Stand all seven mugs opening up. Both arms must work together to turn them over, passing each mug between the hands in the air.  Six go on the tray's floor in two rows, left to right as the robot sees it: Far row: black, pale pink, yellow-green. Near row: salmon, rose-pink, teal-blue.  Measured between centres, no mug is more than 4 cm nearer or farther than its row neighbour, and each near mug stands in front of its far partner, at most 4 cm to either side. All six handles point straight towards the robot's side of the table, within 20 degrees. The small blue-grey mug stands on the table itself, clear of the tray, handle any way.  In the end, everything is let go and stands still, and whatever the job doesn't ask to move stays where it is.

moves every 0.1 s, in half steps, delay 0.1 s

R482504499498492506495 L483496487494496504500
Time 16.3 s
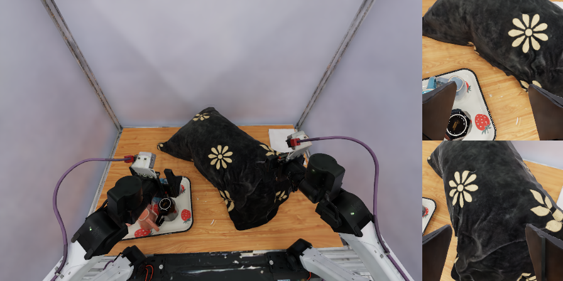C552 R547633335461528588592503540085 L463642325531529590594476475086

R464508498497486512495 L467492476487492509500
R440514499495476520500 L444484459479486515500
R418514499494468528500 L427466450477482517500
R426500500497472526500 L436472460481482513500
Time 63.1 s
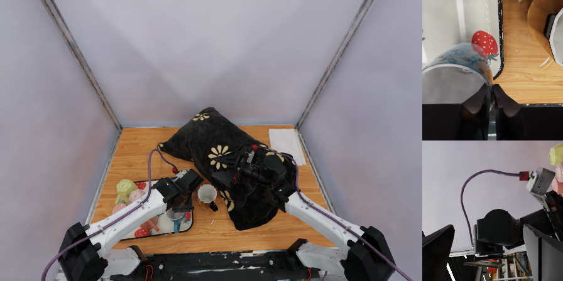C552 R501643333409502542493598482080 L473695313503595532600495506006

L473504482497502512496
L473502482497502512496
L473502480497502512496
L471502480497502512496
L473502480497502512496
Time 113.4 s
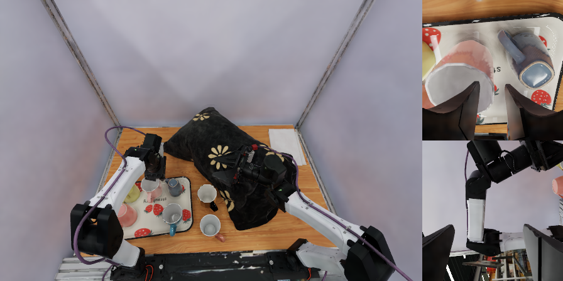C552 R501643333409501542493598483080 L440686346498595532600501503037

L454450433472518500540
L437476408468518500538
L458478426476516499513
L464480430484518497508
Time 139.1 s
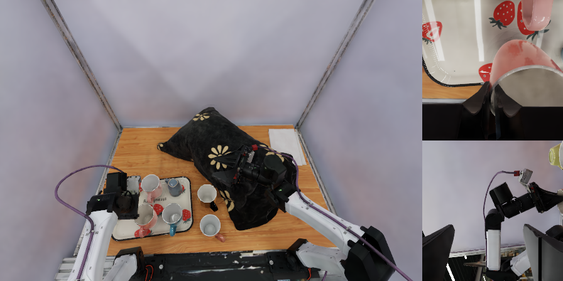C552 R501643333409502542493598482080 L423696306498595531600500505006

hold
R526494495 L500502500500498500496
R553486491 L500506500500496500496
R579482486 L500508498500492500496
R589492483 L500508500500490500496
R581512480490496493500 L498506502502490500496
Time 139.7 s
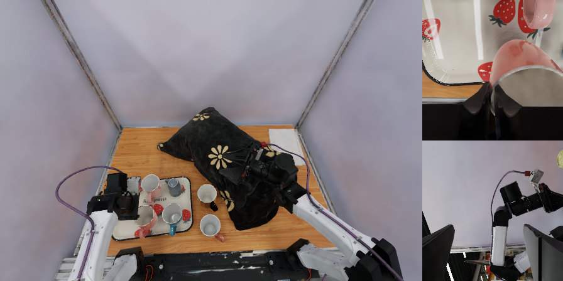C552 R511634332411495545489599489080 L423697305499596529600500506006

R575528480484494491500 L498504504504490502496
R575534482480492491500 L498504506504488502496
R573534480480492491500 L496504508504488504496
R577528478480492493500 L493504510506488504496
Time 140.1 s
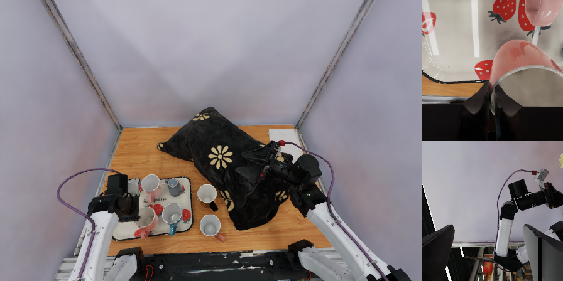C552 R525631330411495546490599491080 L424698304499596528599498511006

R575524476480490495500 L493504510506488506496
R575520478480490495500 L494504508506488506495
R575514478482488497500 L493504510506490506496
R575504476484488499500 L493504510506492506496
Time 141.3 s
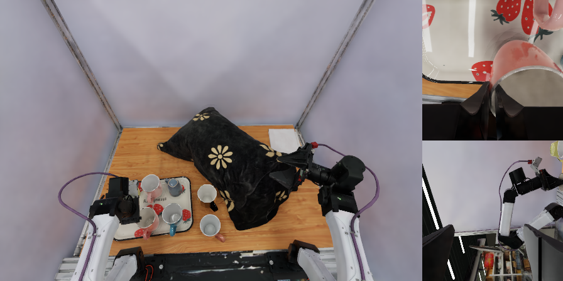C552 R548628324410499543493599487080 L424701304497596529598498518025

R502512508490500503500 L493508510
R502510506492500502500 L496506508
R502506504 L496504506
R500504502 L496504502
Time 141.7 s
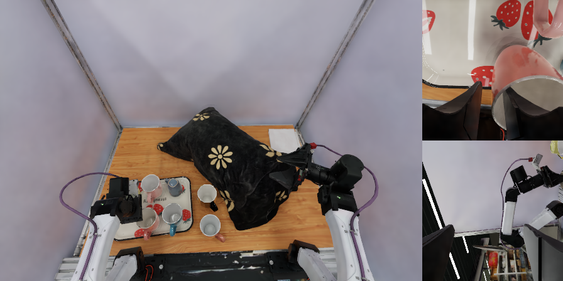C552 R548629325410500543492598482080 L423702305496595531598498519026

L496490500498500504514
L496476500498500504514
L496452500500500502510
L498428500
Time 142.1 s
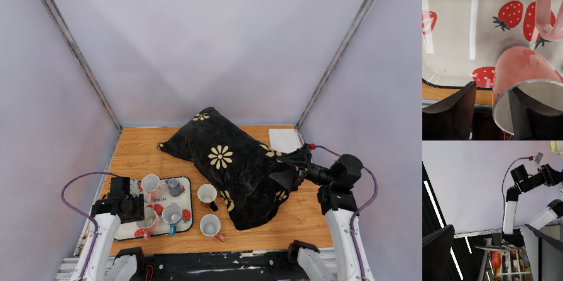C552 R548630325410500543491598482080 L423701305495595529598500519040

L502406500502504500500
L508400494500510500500
L537420484496516500510
L565440478492520500510
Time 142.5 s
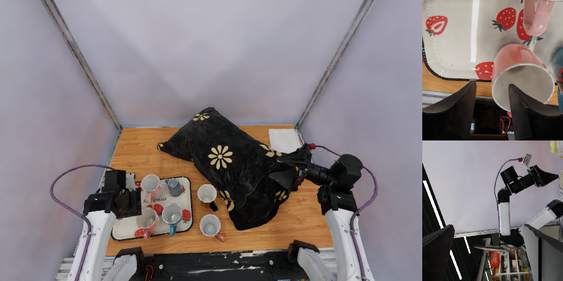C552 R548630325410500543492598482080 L426687308496594534599500513046

L578458472492520500507
L578472474492512500500
L575480480496504500500
L579488484498502500500
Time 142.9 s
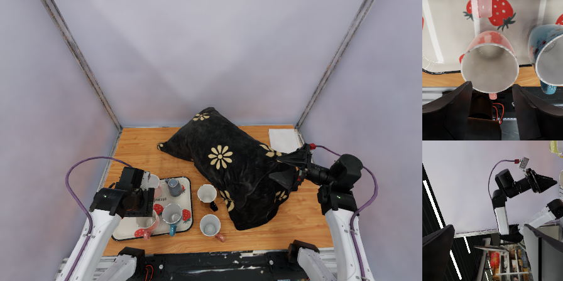C552 R548630325410500543492598482080 L438685305500595531600500500049

L581488486500500500500
L583486491502500500500
L580486496504498500500
L582486501504498500500
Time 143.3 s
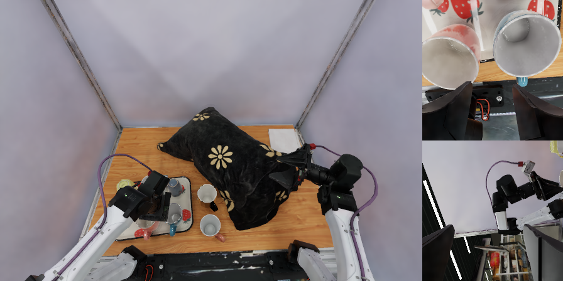C552 R548630325410500543492598482080 L452686302502596528600501492049

L584486503506500498500
L588484507508500496500
L592482507508502494500
L592484507508502494500
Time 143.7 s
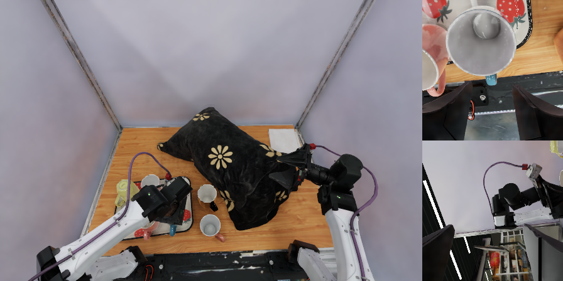C552 R548630325410500543492598482080 L466688300502596527599502486049

L588484509508504494500
L564484510506502496500
L553482511506500496500
L545480511506500496500
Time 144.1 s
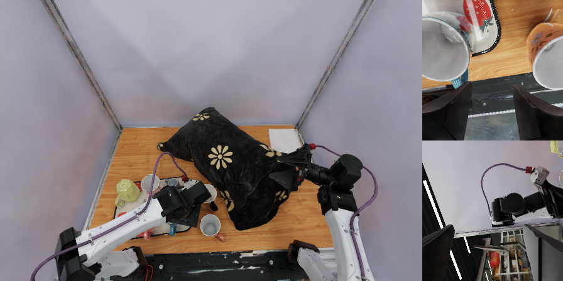C552 R548630325409500543492598482080 L477689300503596528598502483049

L546480507506502496500
L540482506506502496500
L534482508506502496500
L528480508506502496500
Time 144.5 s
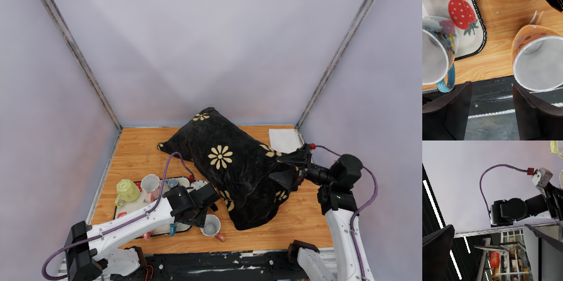C552 R548630325409500543492598482080 L483689299504596528598501481049

L526480509506502496500
L526480507
L526482507
L524482507504502498500
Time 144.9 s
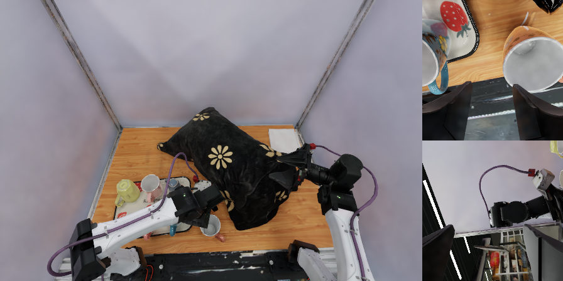C552 R548630325409500543492598482080 L486689299505596529598501479049

L518480509
L512480509
L508480508
L506480506
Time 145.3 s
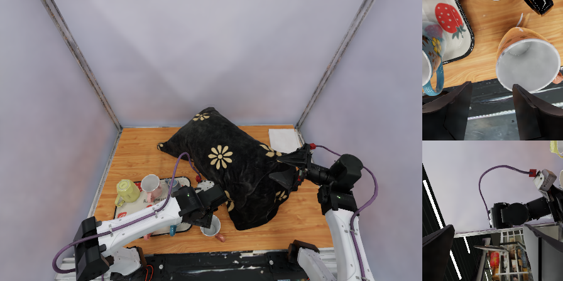C552 R548630325409500543492598482080 L488689299505596528598501479049

L506480506
L506480508
L502484506
L496492502
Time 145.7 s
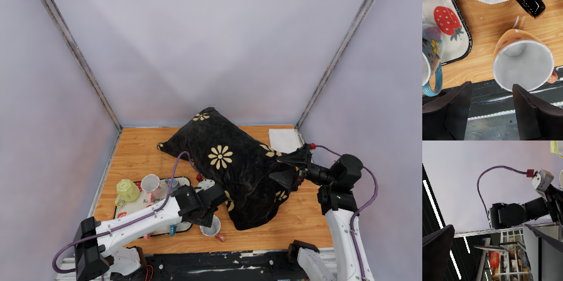C552 R548630325409500543492598482080 L489687300507595530598499479049

L492498498
L492500498
L496500498
hold
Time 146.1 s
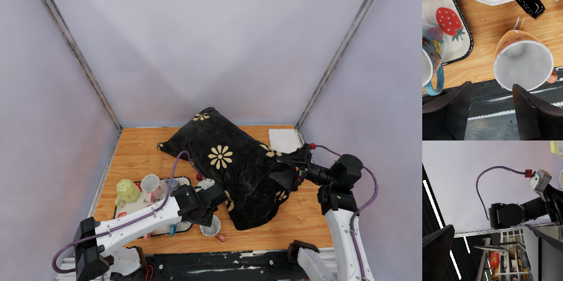C552 R548630325409500543492598482080 L488687300506595530598501479049

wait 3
L504528500
L508558498
L508560498
L506572496
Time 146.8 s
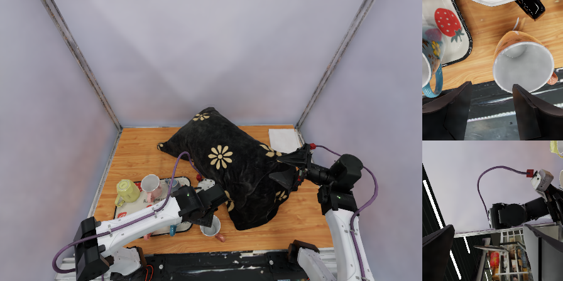C552 R548630325409500543492598482080 L489691300505595530598501478049

L510570501
L508568502502498496473
L504564500500498498473
L506548502500498496480
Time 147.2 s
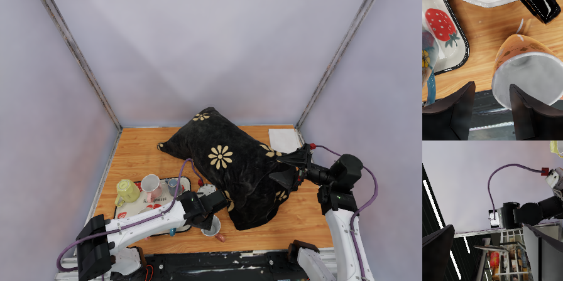C552 R548630325409500543492598482080 L489699299505595530598502478024

L506536502
L502526500500498498478
L498522500500498500478
L496520498500498500487
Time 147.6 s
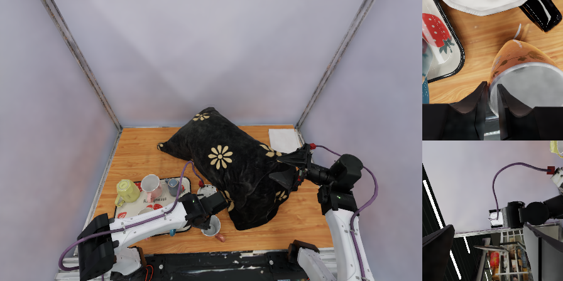C552 R548630325409500543492598482080 L490701300507595531598500478006

L494520496
L494522496498498502495
L494520496498498502495
L494474496
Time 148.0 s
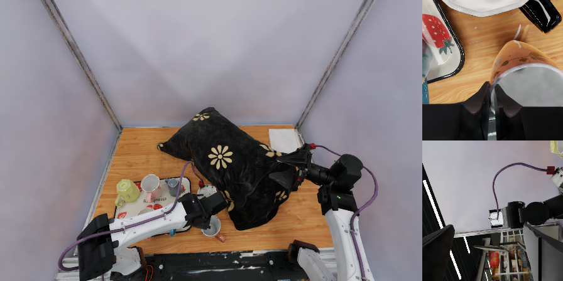C552 R548630325409500543492598482080 L490701300507595531598500478006

L494426496
L494382496498508502495
L502342500500518498495
L492334500500528496495
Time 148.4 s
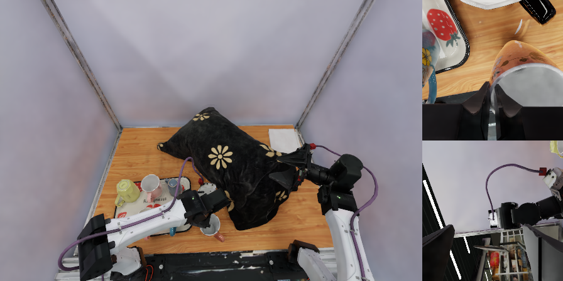C552 R548630325409500543492598482080 L492686301508594532597500476006

L468340492498536502495
L430384490494536506495
L406420489492536508495
L390448492492534506495
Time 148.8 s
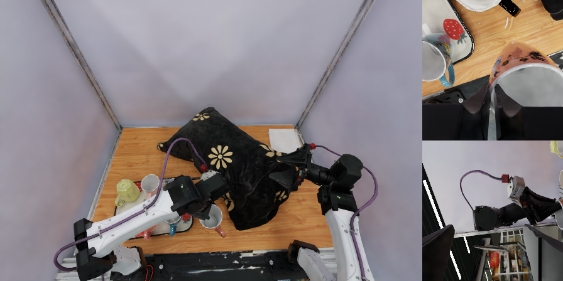C552 R548630325409500543492598482080 L487670303511594531593501464006

L419458488494528502495
L425468488496528496495
L422486490494528496495
L410496493494528496495
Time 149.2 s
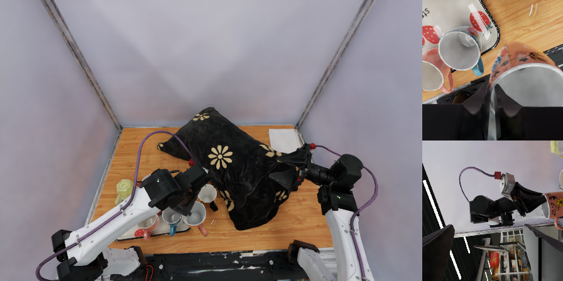C552 R548630325409500543492598482080 L475666303512595529589503455006

L428492494496522496495
L434488492498526494495
L434490492496530492495
L420498496494530492495
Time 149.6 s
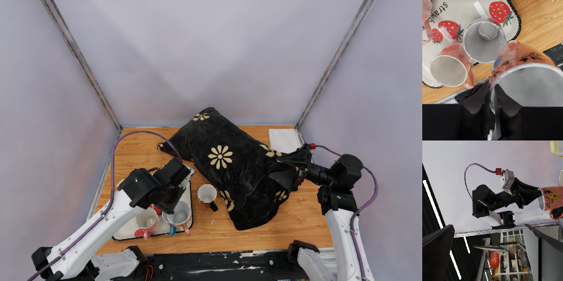C552 R548630325409500543492598483080 L462666305513595528586503449006

L436496492496526494495
L443494489498532492495
L443494489496536492495
L426498492497534490495
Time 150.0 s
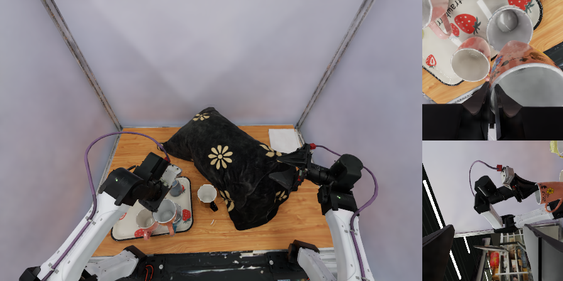C552 R548630325409500543492598482080 L450666307514596526582504444006

L442496491498528492495
L449498489499534490495
L451496489499538490495
L434498494499536488495
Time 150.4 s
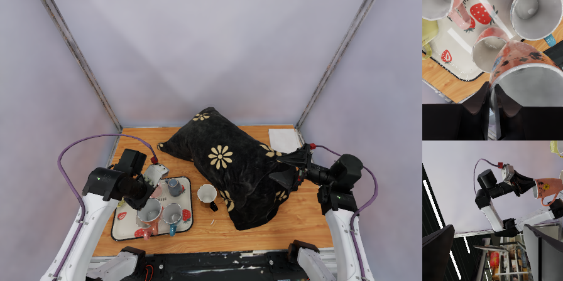C552 R548630325409500543492598482080 L437667308515596524578504438006

L452498493499532490495
L456498496505536490495
L456496500511538491495
L440494505517536491495
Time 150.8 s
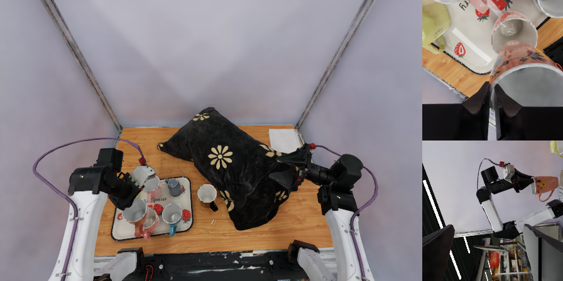C552 R548630325409500543492598482080 L425667308516596523573504432006

L456494504514530493495
L460498506512534495495
L455498510512536497495
L439498513514534497495
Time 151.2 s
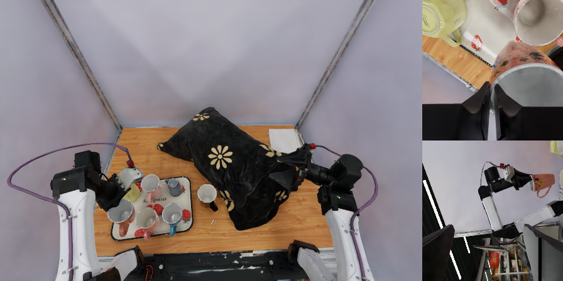C552 R548630325409500543492598482080 L413668309516595525566509426006

L455496512512528497495
L469514514505528490495
L479532517495526484495
L475548515489522479495
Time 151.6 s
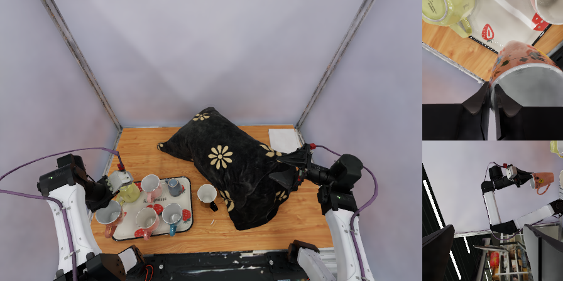C552 R548630325409500543492598482080 L404672309518596521559507420006

L485566511491516481495
L500570506501512486495
L514566501507508490495
L514554503508504492495
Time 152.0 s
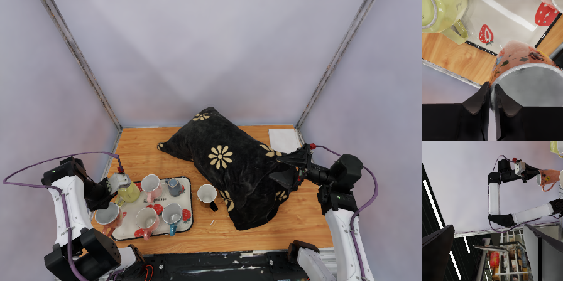C552 R548630325409500543492598482080 L401685310524596511555496416006

L510526509512502495495
L509516511514500497495
L510514509512500495495
L514516503510500495495
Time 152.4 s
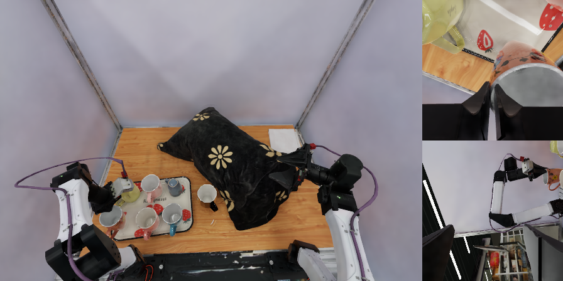C552 R548630325409500543492598482080 L400691310523596513554498416006

L516514501508500492495
L516510503508500492495
L516508503508500492495
L516508503508500492495
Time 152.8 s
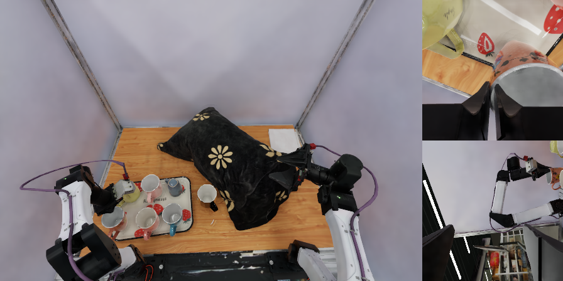C552 R548630325409500543492598482080 L400695311523596513554499416006

L516508501508500492495
L516504501508500492495
L516498501508500492495
L516492501508500492495
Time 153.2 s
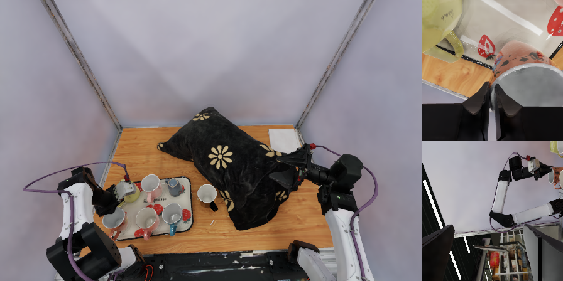C552 R548630325409500543492598482080 L400697311523596513554499416006

L518490499506500492495
L518490497507500490495
L518490497507500490495
L518490497507500490495
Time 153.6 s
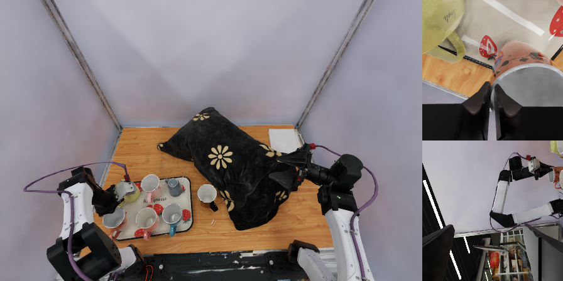C552 R548630325409500543492598482080 L400697311523596515554500416006

L516494495502500492495
L514498495500502494495
L508500494
L504500496
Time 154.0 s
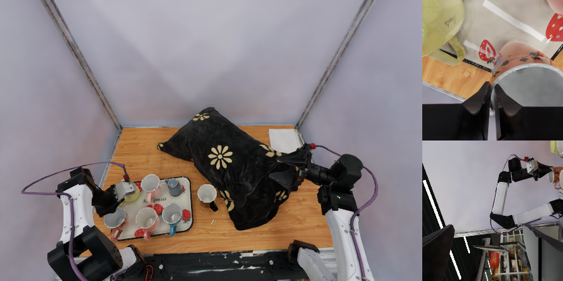C552 R548630325409500543492598482080 L402696311526595517554500416006

hold
hold
hold
hold
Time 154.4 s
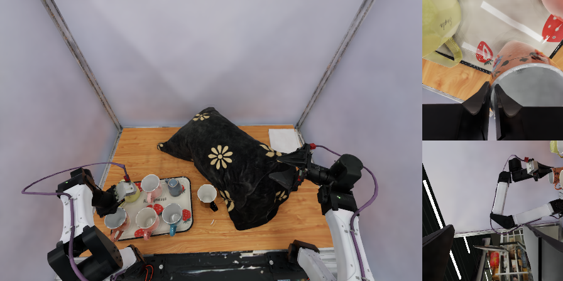C552 R548630325409500543492598482080 L402696310526595516554500416006

R474508505
R447514509
R425522516
R421530524498506502500
R426538532496512502500
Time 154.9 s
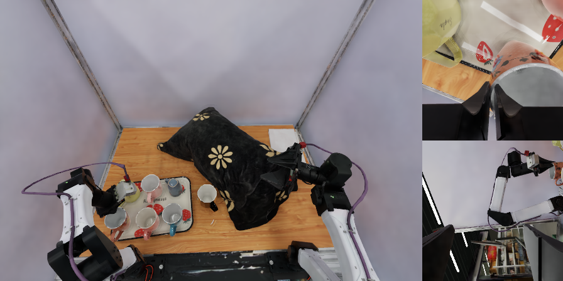C552 R537630324407500537493598484080 L402696310526595516554500416006

R426540538496514500500
R425540544496516500500
R427540546496516500500
R425542546498516500500
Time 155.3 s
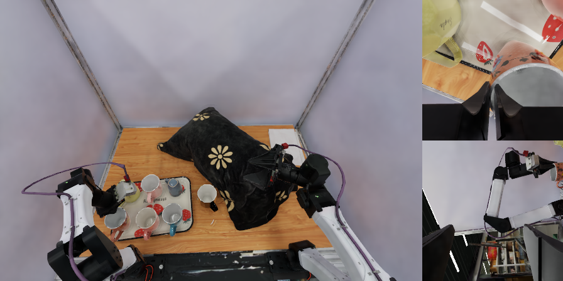C552 R524634325407500536493598482080 L402696310526595516554500416006

R425538544498516500500
R426536540500514500500
R424534538500512500500
R424532538502512500500
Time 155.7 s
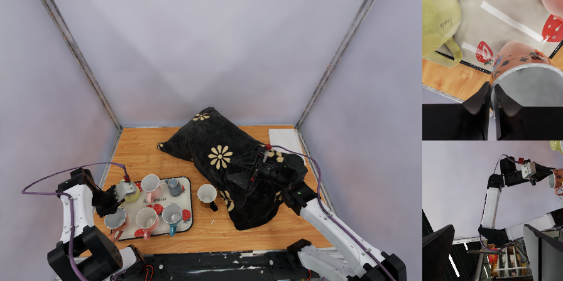C552 R509641329407503538495598480080 L402696310526595516554500416006

R424526536504512502500
R452510529506512502500
R479490525510512505500
R501474520512510507500 L500506502502498496495
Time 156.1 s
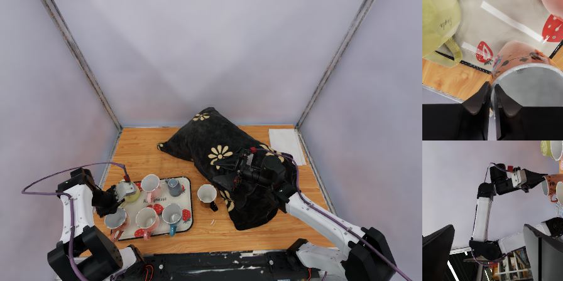C552 R500647331408506539497597477080 L402696310526595516554500416006

R503472516512508507500 L502512502504498494495
R503478512508504506500 L502520502505500490495
R504484508506504504500 L508528504507502488495
R502486506506502504500 L512530507507502488495
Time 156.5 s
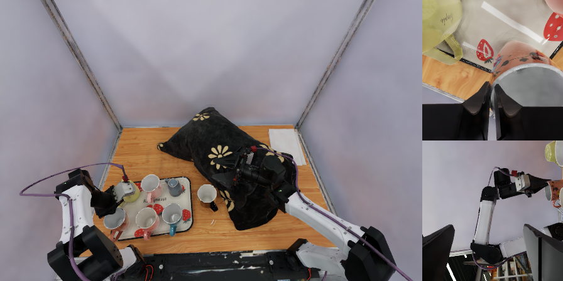C552 R500644332409503541494598481080 L401697310527595518555500416006

R502494506 L512528507505502490495
R502496504 L510524509504502492495
R502502504 L508524508502502494495
R502504504 L508522506502502494521
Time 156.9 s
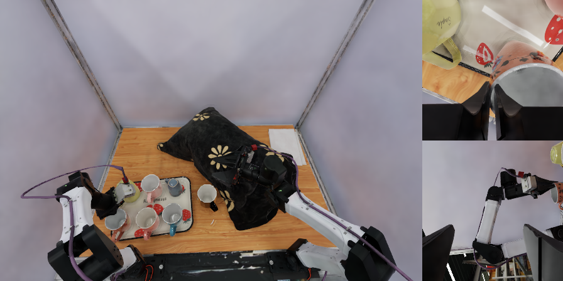C552 R500643332409501541493598483080 L401699310528594519554501416006

R502504504 L510518505500502492521
R502504502 L510516505500502492518
L508516504500502494500
L508516504500502494500
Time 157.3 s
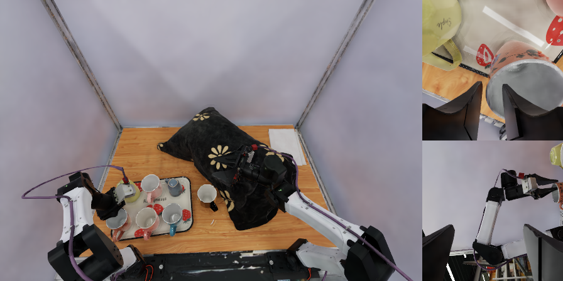C552 R500643333409501542493598483080 L401699310528594519554501416025

L508516504500502494500
L508516502500500494500
L506498502500500496515
L504478502502500498515
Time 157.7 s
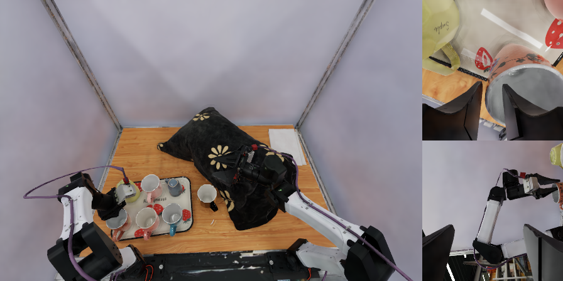C552 R501643333409501542493598483080 L402701310531593519554499416034

L500452502502500500510
L500430502
L498414504502510504500
L504414500500520506500
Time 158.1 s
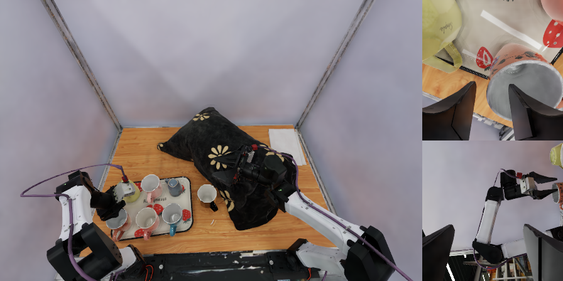C552 R501643333409501542493598483080 L401693312530593520553502415040

L520420499497534510532
L534426502495544514532
L555446511493550518523
L565462518495550522500
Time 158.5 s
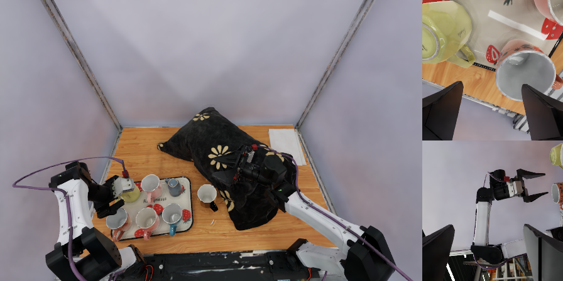C552 R501643333409501542493598483080 L406685315531594516537504407071

L571480524495548524500
L566484530499542526500
L543484524501528524500
L538486534505524524500
